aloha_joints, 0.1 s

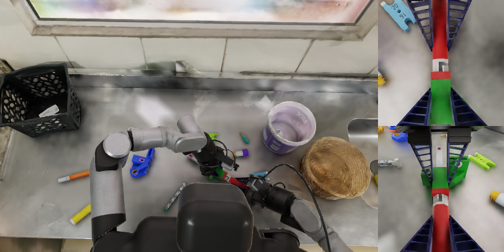R joints 23 -65 5 -130 75 -32 23, 272 -162 33, 44 77 -47, 86 -50 0, 24. L joints -95 34 -86 -85 -64 -54 -33, 308 -100 38, -26 -45 -85, -87 49 1, 28. Camera 7 32 1181, 40 0 -92, 3 -100 1
[-1.651, 0.600, -1.500, -1.487, -1.114, -0.950, -0.571, 0.27, 0.407, -1.138, 0.081, -2.262, 1.305, -0.555, 0.409, 0.23]

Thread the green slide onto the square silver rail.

[-1.664, 0.592, -1.514, -1.495, -1.135, -0.941, -0.596, 0.00, 0.405, -1.084, 0.081, -2.221, 1.257, -0.589, 0.328, 0.00]
